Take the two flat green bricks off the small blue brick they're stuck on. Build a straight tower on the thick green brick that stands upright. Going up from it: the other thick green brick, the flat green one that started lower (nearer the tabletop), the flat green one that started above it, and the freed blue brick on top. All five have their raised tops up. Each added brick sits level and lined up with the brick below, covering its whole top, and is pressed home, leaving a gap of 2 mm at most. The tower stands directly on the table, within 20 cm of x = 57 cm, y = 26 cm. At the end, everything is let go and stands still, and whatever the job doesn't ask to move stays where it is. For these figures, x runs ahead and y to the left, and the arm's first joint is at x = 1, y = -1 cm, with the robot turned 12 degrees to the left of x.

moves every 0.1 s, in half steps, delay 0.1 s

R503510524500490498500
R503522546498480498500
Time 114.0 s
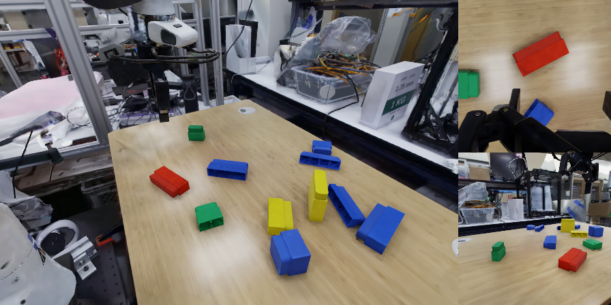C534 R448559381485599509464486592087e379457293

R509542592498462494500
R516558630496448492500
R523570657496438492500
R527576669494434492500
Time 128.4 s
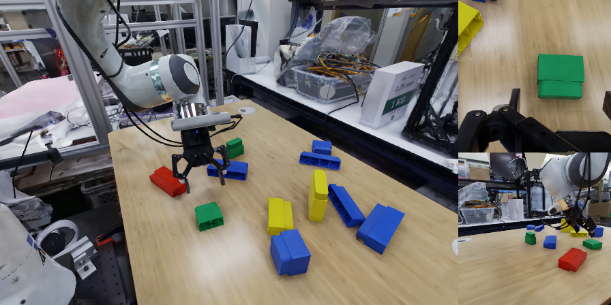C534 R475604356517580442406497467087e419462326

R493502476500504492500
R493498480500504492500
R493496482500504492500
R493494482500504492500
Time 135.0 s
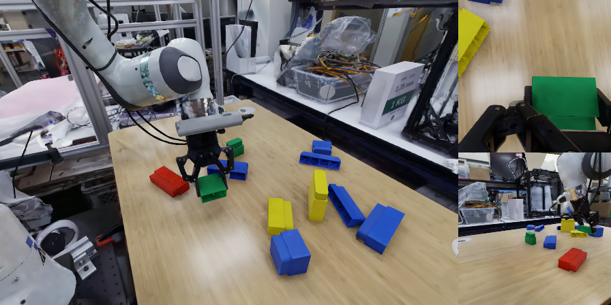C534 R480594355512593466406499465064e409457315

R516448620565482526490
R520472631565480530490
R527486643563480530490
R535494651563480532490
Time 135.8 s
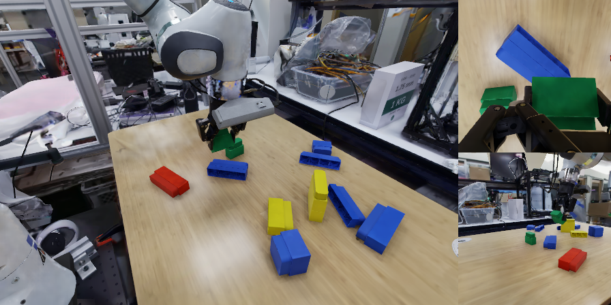C534 R485587390486596525411499454064e413459317

R543506667563480538490
R545506667565480538490
R543524647561480536490
R538540627557482532490
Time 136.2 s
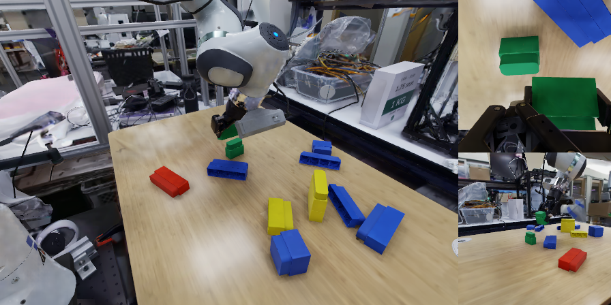C534 R489589413465579551416497446064e431468326

R531552589545486523490
R524552563532490515490
R517528543524494507490
R511502536520496503490
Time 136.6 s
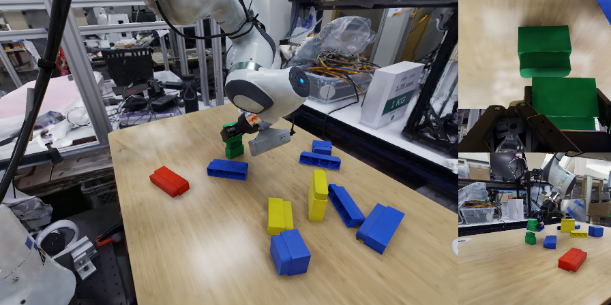C534 R492600421455568558418495443064e443478330

R507482532518496501490
R507472528516496499490
R505472524514496500490
R505476522514496500490
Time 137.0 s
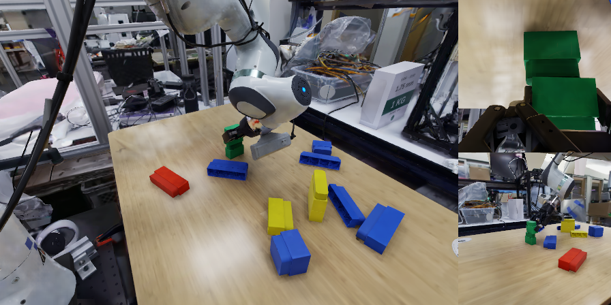C534 R492600422455567559418496442064e445480331

R503482516512498500490
R502490510508498500490
R500498504
hold
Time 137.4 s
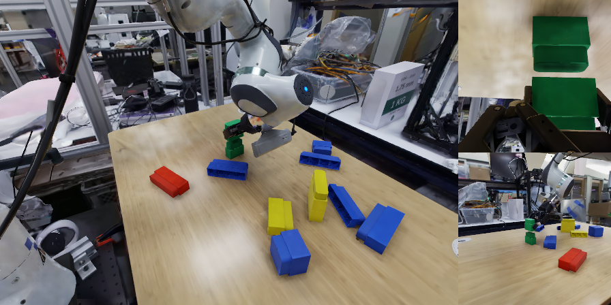C534 R493597424454563562419500441064e446480330

R500504502
hold
hold
hold
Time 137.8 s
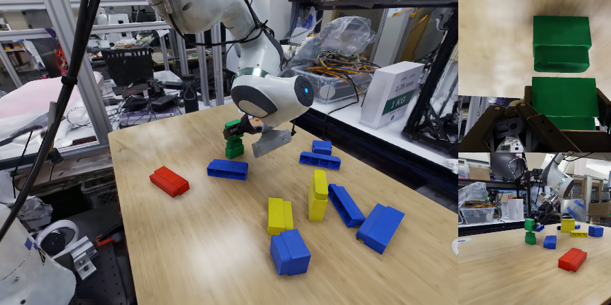C534 R493598425454563562419500441064e446480330

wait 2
R500508496500500502490
R500514494502498502490
R502518494
R502518496
R502516498
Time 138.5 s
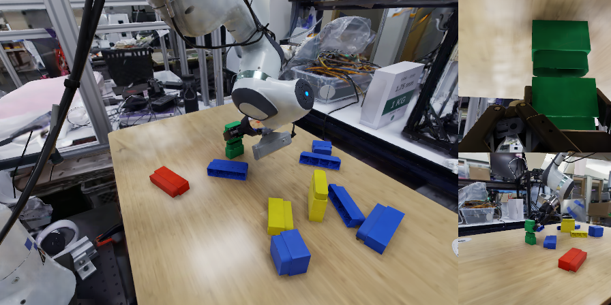C534 R493599424453563562420499440064e447481331

R502512500
R502510500
R502508500
R502510500
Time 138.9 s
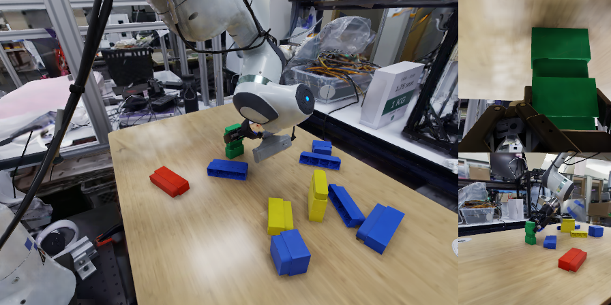C534 R493601424453562562420499440064e448482331

R502512500
R502514500
R502516500
R504512500
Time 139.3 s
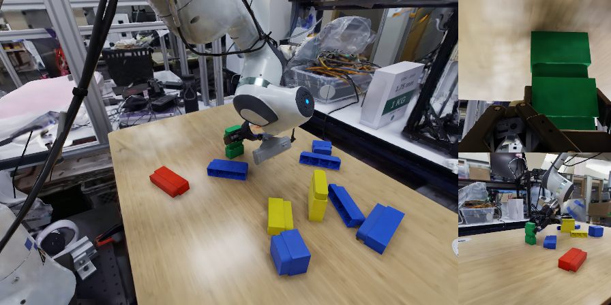C534 R492603424452562562420499440064e449483331

R504510500
R504506500
R504504500
R504502500
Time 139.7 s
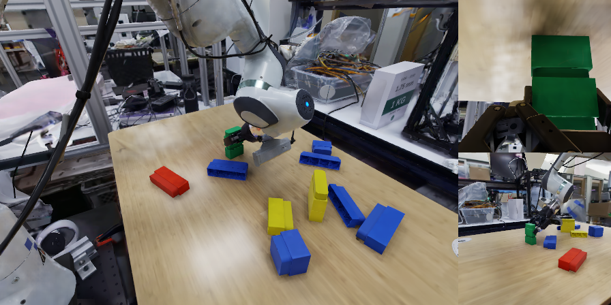C534 R493604424452562563420499440064e450484331

hold
hold
hold
hold
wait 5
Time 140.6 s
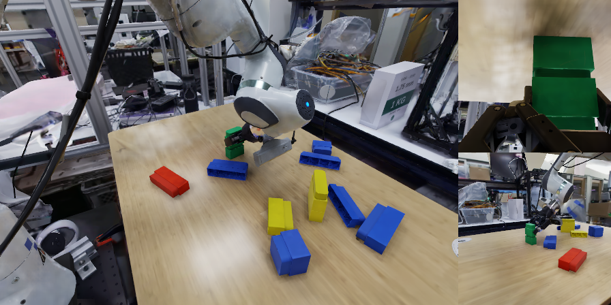C534 R493604424453562563420500440064e450484331

R498506500
R498510500
R500514498
R500516498
R500516500
R500516500
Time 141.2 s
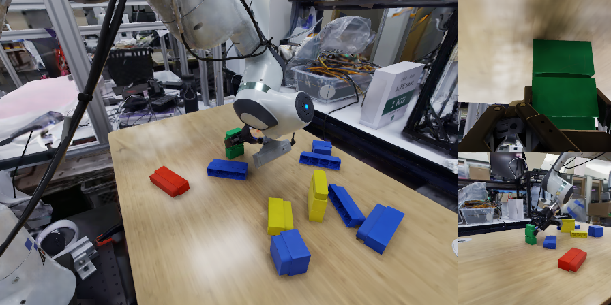C534 R493605424453562563420500440064e450485332

R500514500
R500510500
R500508500
R500508500
R500508500
R500508500
R500508500
R500508500
R500508500
R500508500
R500508498
R500508498
R500508498
R500504498500500500523
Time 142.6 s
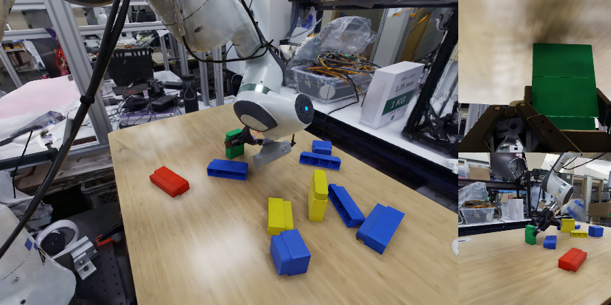C534 R493606424453562563420500440064e451486332

R500500500500500500524
R500500500500500500524
R500496500500500500518
R508466492500500500510
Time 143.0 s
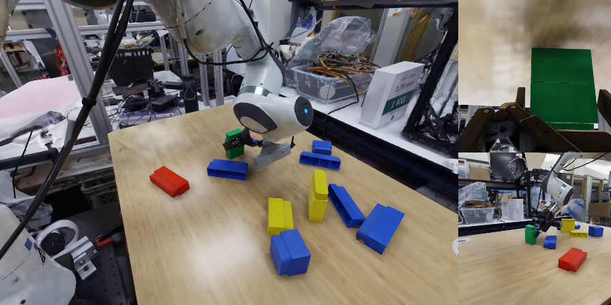C534 R493608424453562563420500440082e451486332

R515436483
R529392461498502498500
R532354439496504498500
R523356395482510491500
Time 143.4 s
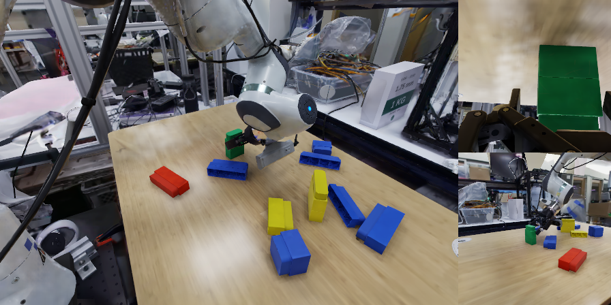C534 R498602423455562564419503441087e449483330

R507376358468518485500
R482414326457524481500
R468442311453528479500
R460462303451532480500
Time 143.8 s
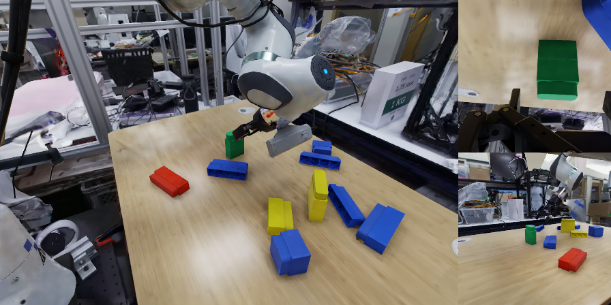C534 R504590404467574558415503448087e439471323

R460472299451532480500
R460474301451534480500
R462474303451534480500
R462472307451534482500
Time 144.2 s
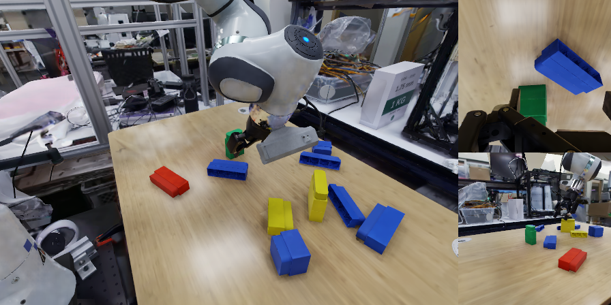C534 R504590380482588544410503457087e426463316

R464472309451534482500
R466472311453536481500
R468474313453536483500
R468474313453536483500
